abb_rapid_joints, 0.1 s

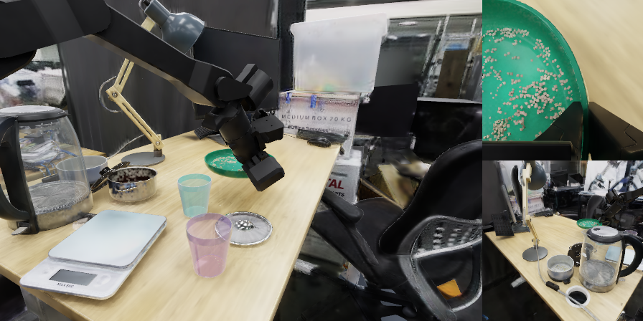R joints -19 138 114 -26 -5 26, 587 -189 102, 62 -12 -77, -57 -75 -34, 1. Camera 76 -378 316, 86 39 -33, 43 -90 3
MoveAbsJ [-19.3,138.5,113.8,-26.0,-5.3,26.0], vmax, fine, tool0;
g_MoveTo 1.0;

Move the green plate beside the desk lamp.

MoveAbsJ [-20.6,147.9,119.5,-22.5,-9.6,20.0], vmax, fine, tool0;
g_MoveTo 0.0;
